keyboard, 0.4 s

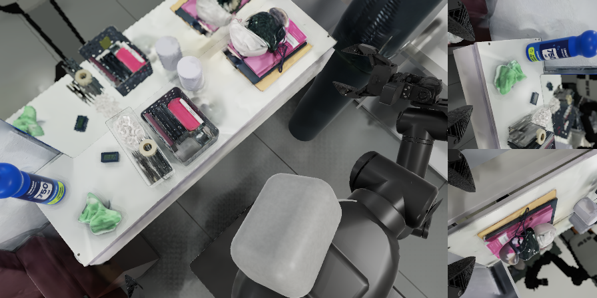R 335 823 488, -73 42 53, 6 -74 67, 92. L -270 762 -108, -38 58 72, 89 1 46, 92. Camera 880, 0 96 27, 100 0 0

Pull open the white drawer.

R> d11 f73 w21 i18 q3 l16
